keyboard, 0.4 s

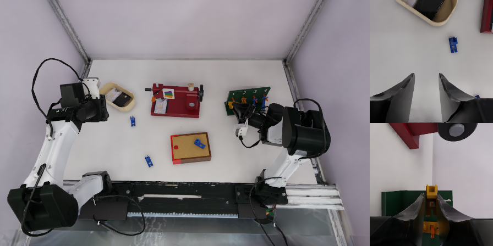R 212 775 503, -85 15 50, -3 -97 24, 14. L -345 698 427, 1 74 67, 100 0 -2, 35. Camera 874, -1 88 48, 100 1 0

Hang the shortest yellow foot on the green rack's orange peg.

R> a1 f4 w13 x14
